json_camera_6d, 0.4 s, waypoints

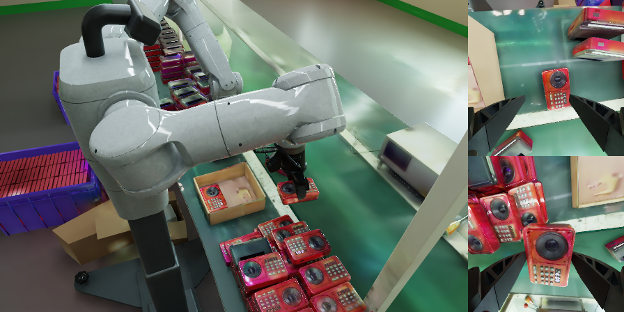R 194 100 975, 17 80 57, -18 -54 82, 73. L -43 -59 1236, -6 68 73, -27 -72 64, 89. Camera 878, 0 -75 -67
{"right": {"position": [0.194, 0.100, 0.975], "rotation": [-0.970, 0.238, -0.052, -0.178, -0.544, 0.820], "gripper": 0.073}, "left": {"position": [-0.043, -0.059, 1.236], "rotation": [-0.961, 0.161, -0.224, -0.270, -0.718, 0.642], "gripper": 0.089}}

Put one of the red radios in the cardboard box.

{"right": {"position": [0.086, 0.083, 1.025], "rotation": [-0.935, 0.321, -0.147, -0.305, -0.524, 0.795], "gripper": 0.032}, "left": {"position": [-0.044, -0.057, 1.289], "rotation": [-0.894, 0.292, -0.340, -0.443, -0.693, 0.569], "gripper": 0.090}}
